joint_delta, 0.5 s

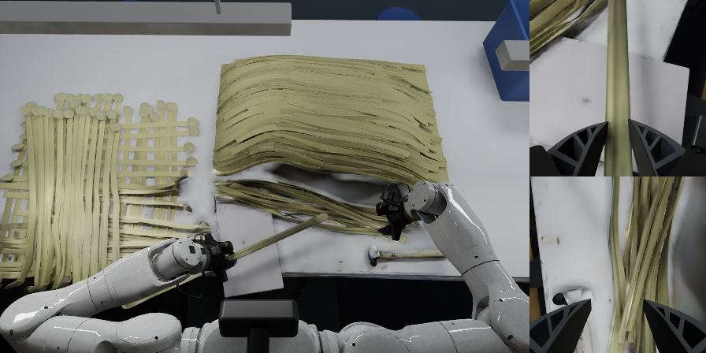R joints 6 -6 -22 -95 19 15 69, 360 -380 148, 3 26 -97, 99 -14 0, 49. L joints 63 -14 -30 -140 -54 50 -4, 248 97 125, 19 -46 -87, -91 -42 2, 28. Camera 56 -13 1200, 40 1 -92, 1 -100 -1

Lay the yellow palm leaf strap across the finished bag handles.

R500500500500500500500501 L430752427534502338224472
